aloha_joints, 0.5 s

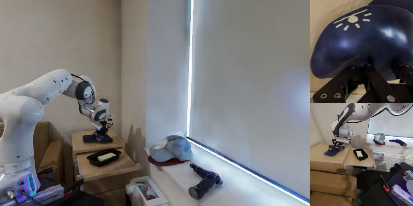R joints 6 63 18 -74 8 158 6, 777 304 59, 29 39 -88, 1 91 41, 35. Camera -373 -812 524, 88 46 -13, 47 -88 2
[0.100, 1.092, 0.320, -1.296, 0.147, 2.750, 0.105, 0.40]

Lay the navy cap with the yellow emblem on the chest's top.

[0.116, 1.106, 0.304, -1.261, 0.138, 2.743, 0.128, 0.01]
